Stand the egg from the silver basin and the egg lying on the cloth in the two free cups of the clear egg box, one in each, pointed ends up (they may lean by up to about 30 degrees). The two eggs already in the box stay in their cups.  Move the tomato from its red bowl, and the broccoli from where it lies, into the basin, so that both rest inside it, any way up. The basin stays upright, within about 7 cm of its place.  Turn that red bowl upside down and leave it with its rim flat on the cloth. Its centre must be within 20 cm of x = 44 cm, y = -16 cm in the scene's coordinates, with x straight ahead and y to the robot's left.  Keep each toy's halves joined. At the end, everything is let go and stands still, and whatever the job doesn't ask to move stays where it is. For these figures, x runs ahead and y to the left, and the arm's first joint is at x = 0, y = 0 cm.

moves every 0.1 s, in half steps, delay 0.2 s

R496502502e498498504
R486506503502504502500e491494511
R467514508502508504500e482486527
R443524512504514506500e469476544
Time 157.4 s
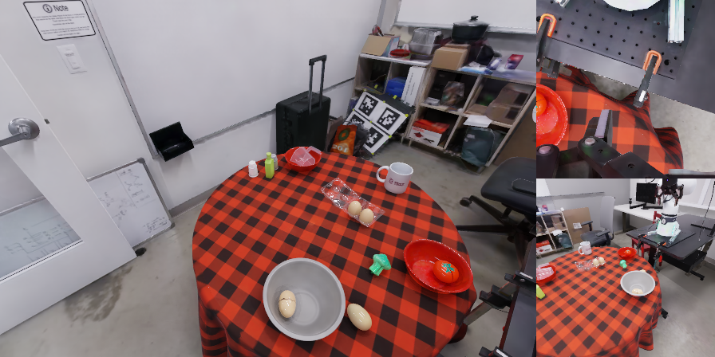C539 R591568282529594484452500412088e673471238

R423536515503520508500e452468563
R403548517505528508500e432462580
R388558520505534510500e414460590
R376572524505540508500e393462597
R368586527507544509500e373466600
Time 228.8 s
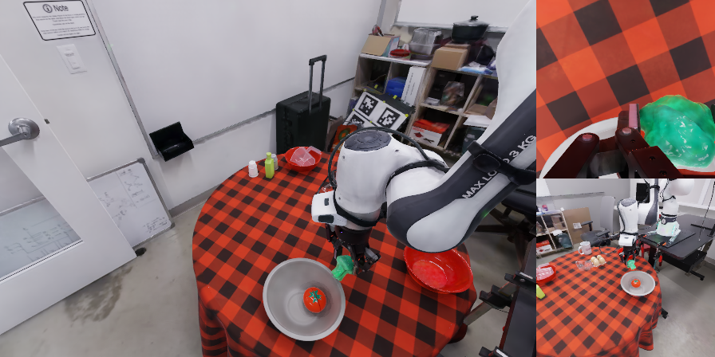C539 R542641333504600497556495418053e608487307

R398516465500504502490
R396516465502504502490
R396518465
R398520467502504500490
R410546474
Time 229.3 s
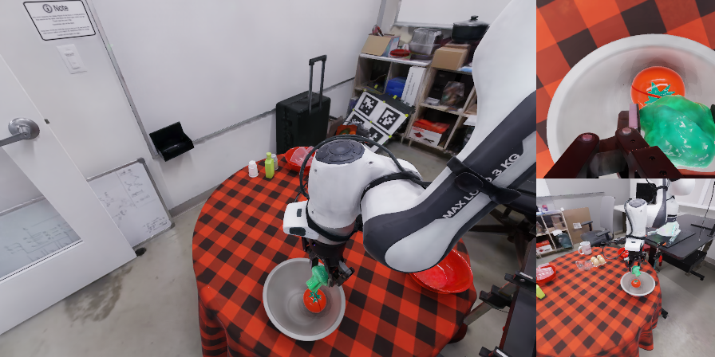C539 R525640325501600499556498417053e600490304

R421570481502504500490
R437586488
R454576497
R466574506
R473568510
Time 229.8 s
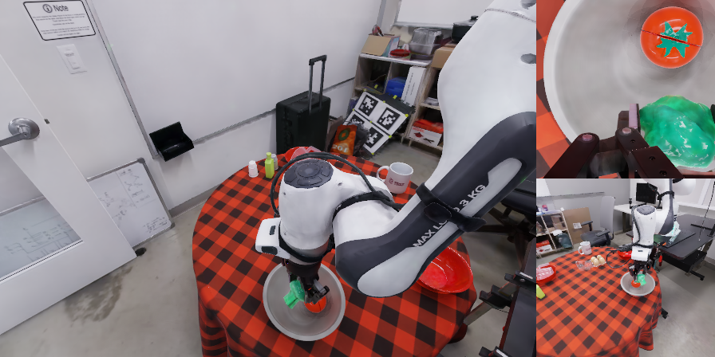C539 R513643319500600500555500417053e593495302

R479566513
R481562509
R481556507
R480550507
R480546507
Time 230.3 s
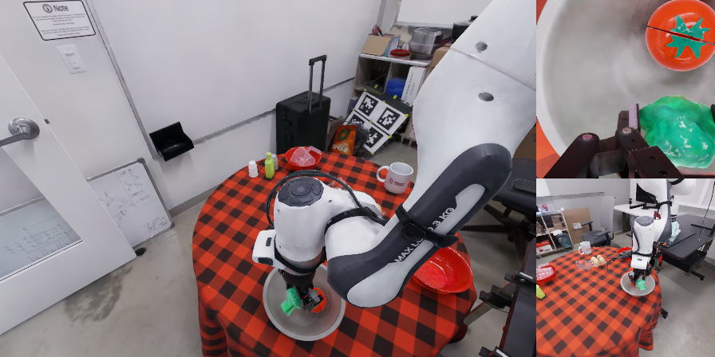C539 R511653319501600499555499417053e588502304

R481544507
R483544507
R484544505
R486538505
R486532505
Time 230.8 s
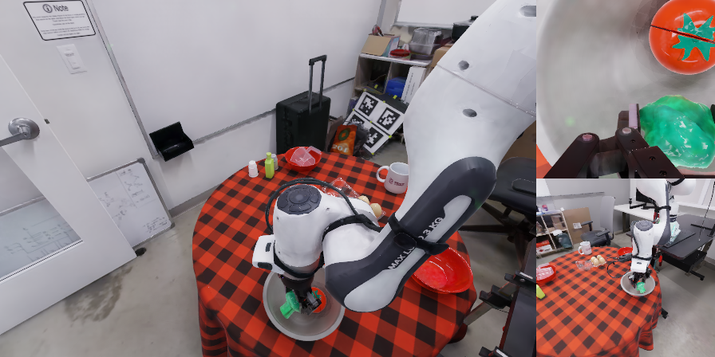C539 R511657319501600499555499416053e587506305

R485528507
R485524507
R485524507
R488522503
R490518501
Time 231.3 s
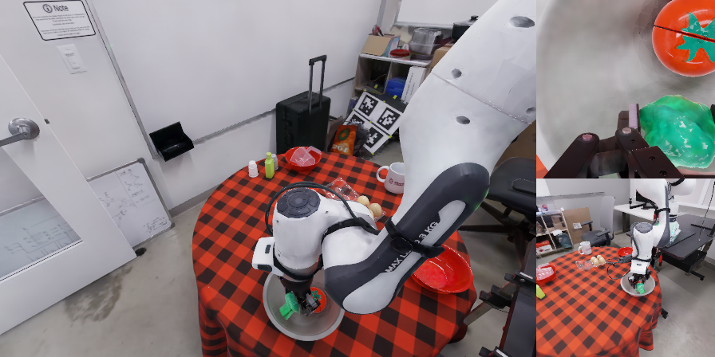C539 R511659319501600499555499416053e586507305

R494510502
R498502502
hold
hold
hold
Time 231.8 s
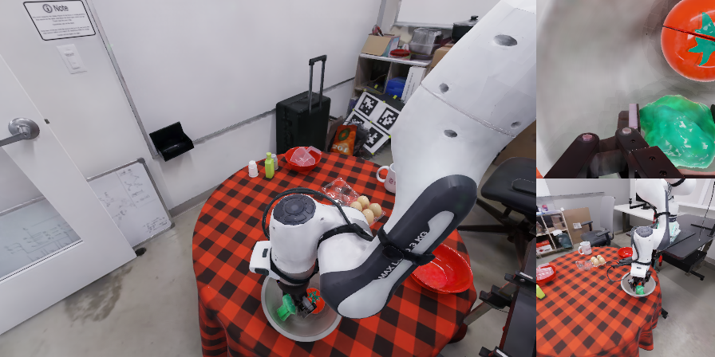C539 R509662320500600500555500416053e584510305

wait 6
R502498500500500500514
R502498500500500500513
R502498500500500500513
R502498500500500500507
R504498500
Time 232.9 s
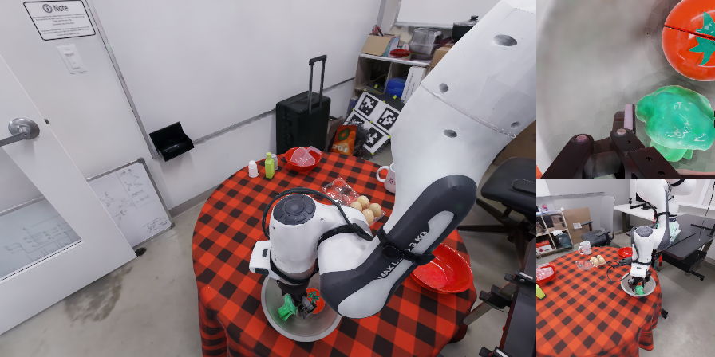C539 R509662320500600500555500416062e584510305

R504498500
R504498500
R504498500
R504498500
R504498500
R504498498
R502458498496502498500
R502420498494502498500
R506380498490504495500
R516352499489504491500
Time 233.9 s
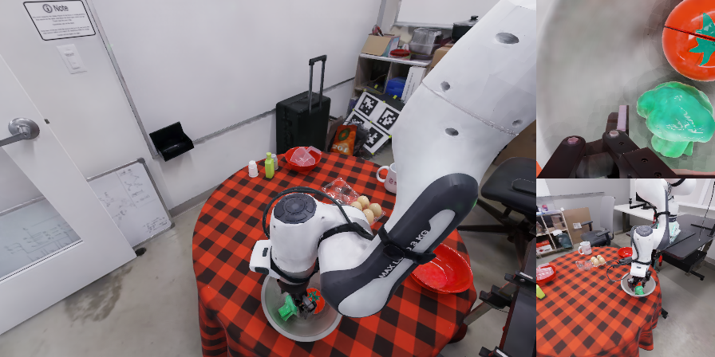C539 R509661320500600500555500416066e584510305

R546374507487504489500
R569406515485502491500
R585442520485502491500
R593474522484500493493
R593490524484500493493
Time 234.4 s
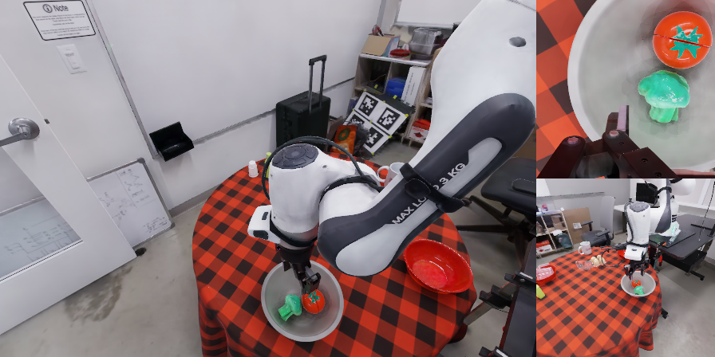C539 R512639324502600496550496414066e595496305

R591498524484500495495
R561496512486498495500
R559494512486498497500
R561494514486500497500
R573494521486500497500
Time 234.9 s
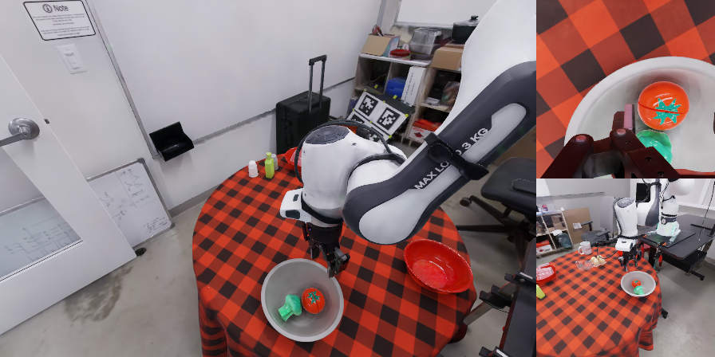C539 R529639332506599491548489413059e604491309

R555492516488498497500
R557492518488498497493
R561492520486500497493
R569492523486500497495
R551492517488500499500
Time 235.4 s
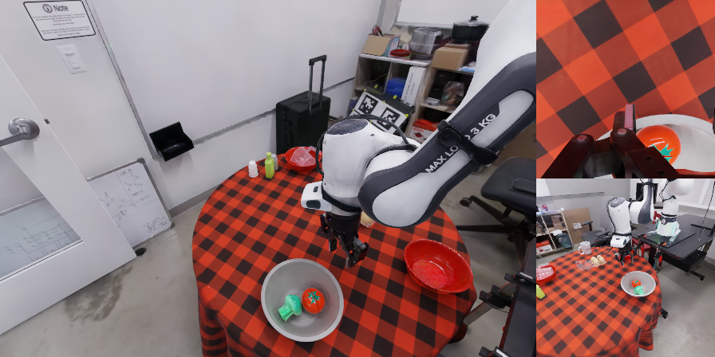C539 R542640338508599487546485412055e610489312

R555492520488500499500
R559492522488500499500
R568492527486500497500
R551492519488498499500
R555494524488498499493
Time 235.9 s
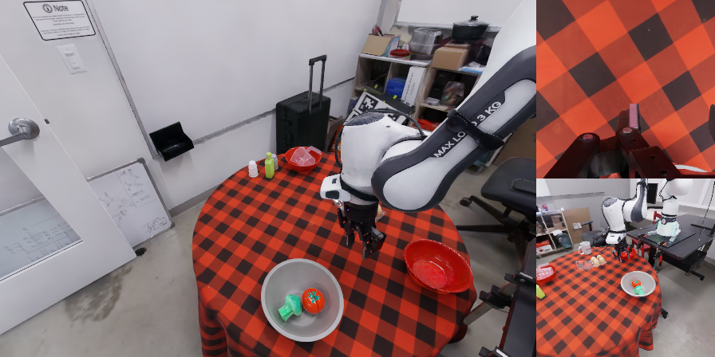C539 R553640343510598483543481412053e615488314

R558494526488498499493
R570496531486500497495
R553494524488500499500
R554494526488500499500
R556494528488500499500
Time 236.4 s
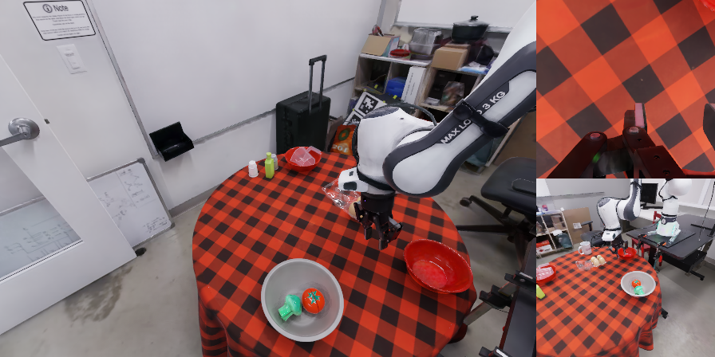C539 R568641350512597478541475412046e621488316

R566496533488500499500
R548494527490500499500
R550494529488500501493
R554496534488500501493
R558496538486500501495
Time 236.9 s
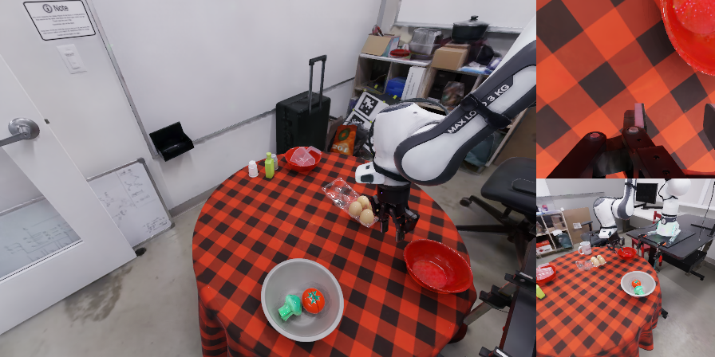C539 R581642355514596475539471412046e627488318

R546496535488500501500
R536496533488498501500
R526500528490498501500
R520502523490498503500
R516504523490498503500
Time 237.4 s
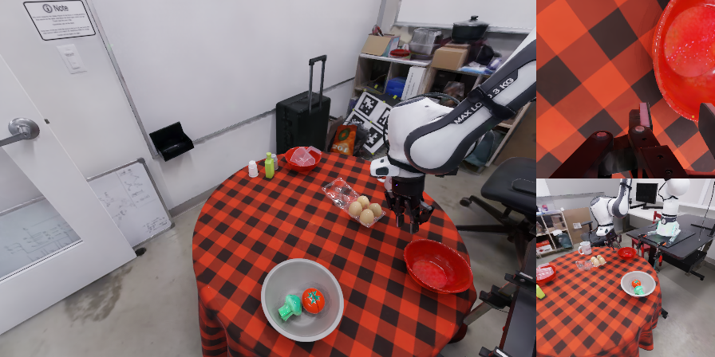C539 R593642361515594471536467413040e631488320

R513504521490498503500
R507504519490498503500
R503506518490498503500
R501508516490498505500
R499510516492498505500
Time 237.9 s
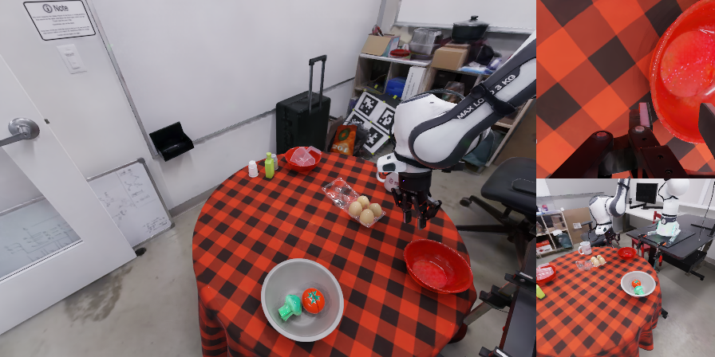C539 R599641363516594470535466413040e633488320

R501510516492498505500
R495510514492498505500
R491508513492498505500
R487508511492498505500
R485508509492498505500
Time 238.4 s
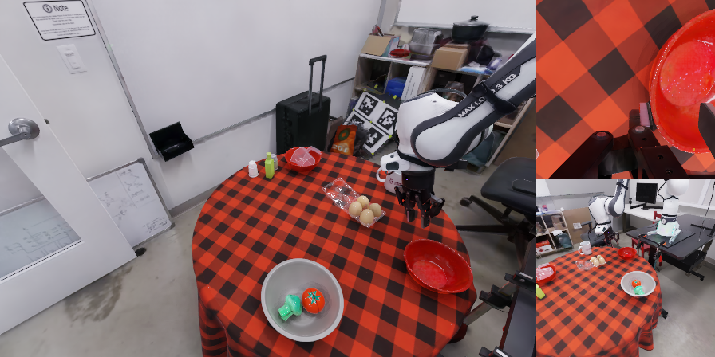C539 R602641365516594469535465413040e634489321

R483508509492498505500
R483508509492498505500
R485506509494498504500
R488506505
R490504501
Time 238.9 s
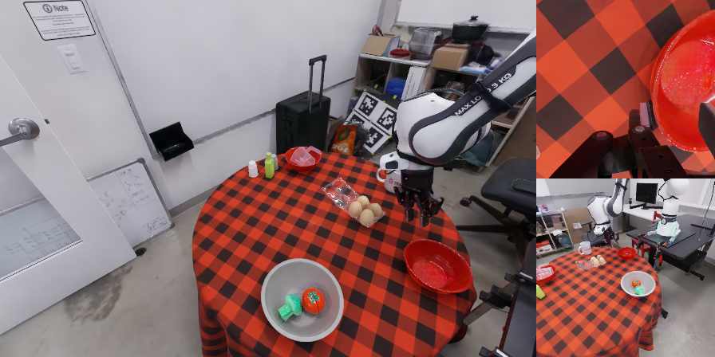C539 R602642366516593467536463414040e634490322

R494500498
R496498498
R498496498
R498496498
R500496498
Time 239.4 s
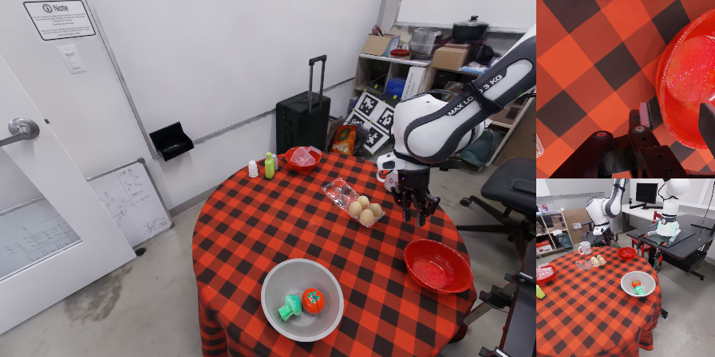C539 R600643366515593465537462415040e634492323

R502496498
R502496498
R504496498
R504496498
R504496498
R507524490
R511550483
R513568479
R511580481
R509580485
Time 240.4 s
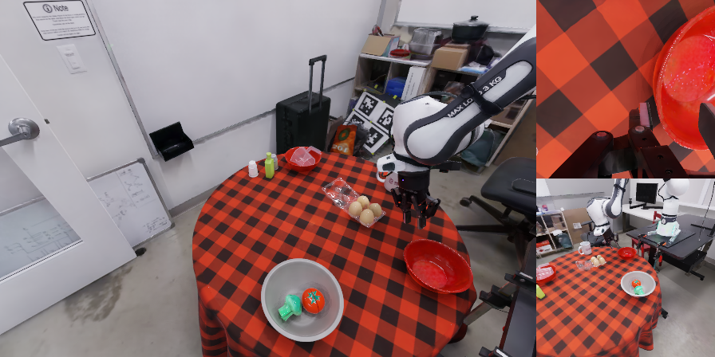C539 R601644365515592464537461415040e633492324

R507572488
R507560492
R504550496
R504542498506500500500
R504538500506500498500
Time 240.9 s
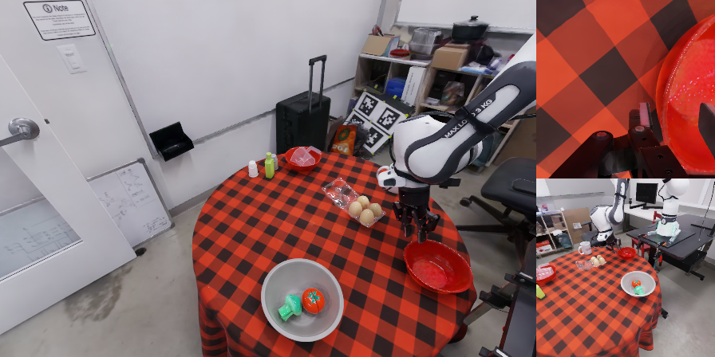C539 R602654361515592463536460416040e633497328

R504536500506498498500
R504536498506498498500
R504538498506498498500
R504532500506500500500
R504528502506500500500
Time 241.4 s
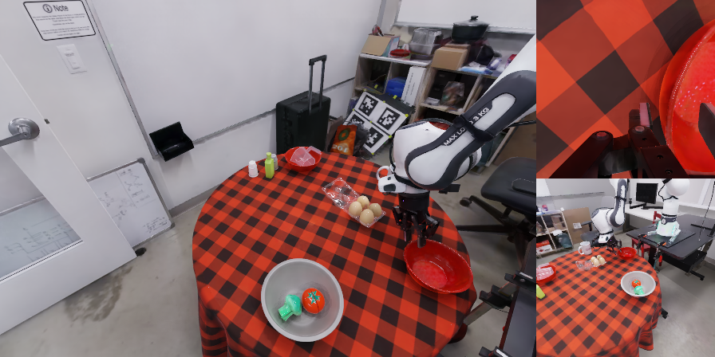C539 R603658359515592463536460416040e632500329

R502522504506500500500
R502520504
R502518504
R502518504
R502516502
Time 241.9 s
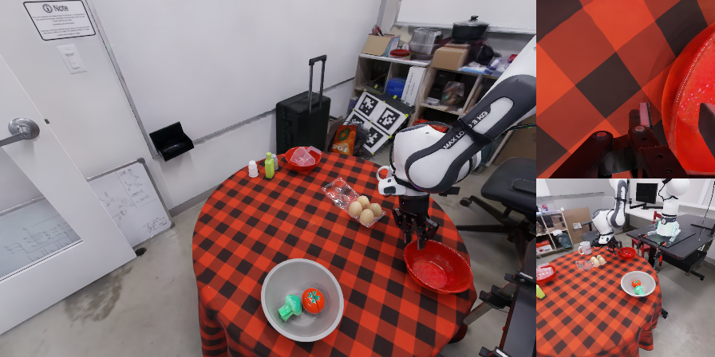C539 R603660359514592463536461415040e632501330

R502512500
R500506500
hold
hold
hold
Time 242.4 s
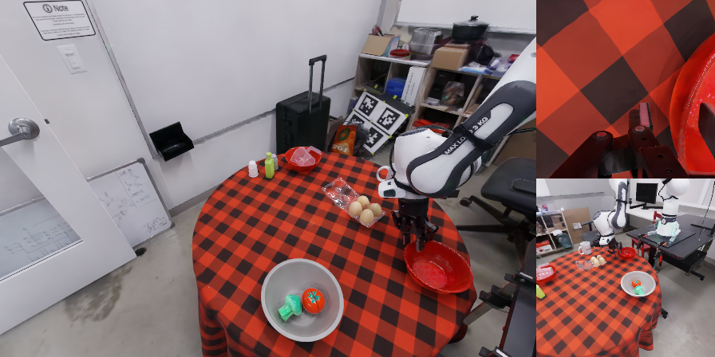C539 R603662359514593465536463415040e632502330

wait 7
R500498500500500498461
R500498500500500498461
R500498502500498498463
R502498502500498500472
R504498502500500500481
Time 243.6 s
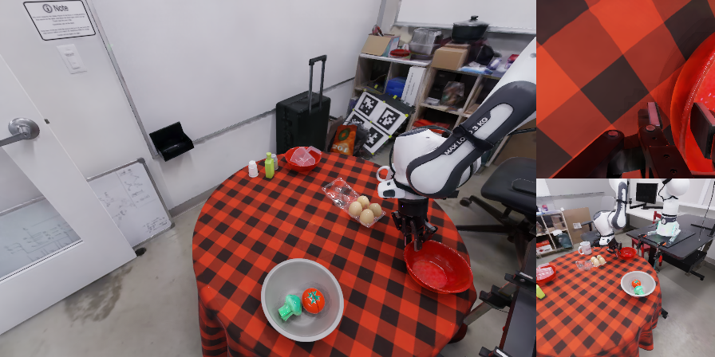C539 R603662359514593466536463415028e632502330

R504498502500500500491
R504498502500500500494
R502498500500500500494
R500498500500500500494
hold
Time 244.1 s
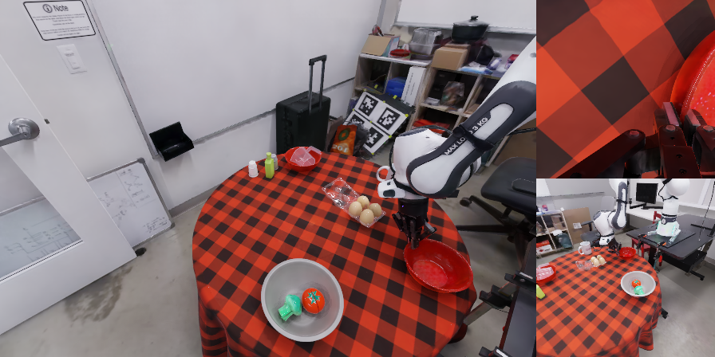C539 R603662360515593466536463415007e632501330

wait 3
R498468506510504495494
R495438516521510491494
R493404522535516486494
R491378521541518483494
R493370518545520481494
R495368514547520481494
R501390508547522483494
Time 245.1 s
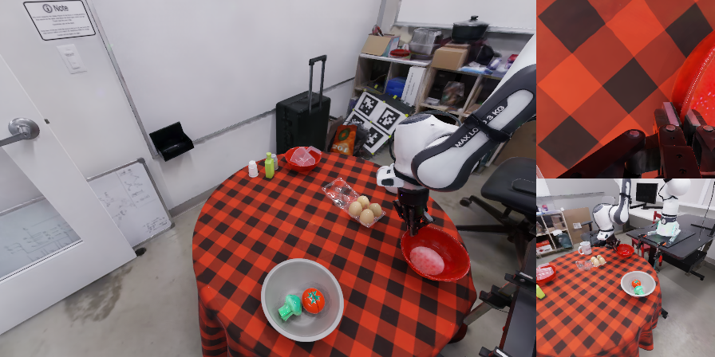C539 R602653365518596477529472408007e629494324

R508414503547522483494
R514444497547522485494
R518466495547522485494
R519478493545524487494
R519484493545524487494
